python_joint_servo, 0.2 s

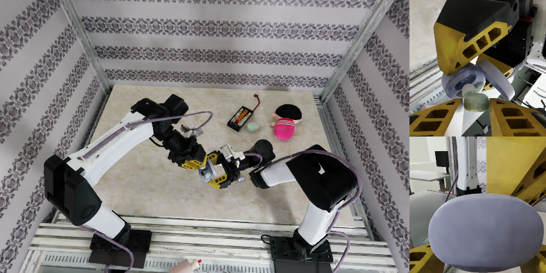R joints 34 105 35 84 -80 13, 181 19 197, -41 91 3, 91 41 2, 58. L joints -29 90 84 -75 47 -27, 188 44 239, -29 -67 -68, -2 -71 71, 20. Camera -122 17 837, 57 2 -82, 5 -100 1
right.servo_j([0.595, 1.841, 0.620, 1.465, -1.390, 0.225])
right.gripper.move(0.058)
left.servo_j([-0.503, 1.564, 1.458, -1.309, 0.821, -0.467])
left.gripper.move(0.020)

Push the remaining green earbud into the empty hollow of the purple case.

right.gripper.move(0.051)
left.servo_j([-0.513, 1.557, 1.410, -1.272, 0.800, -0.490])
left.gripper.move(0.017)
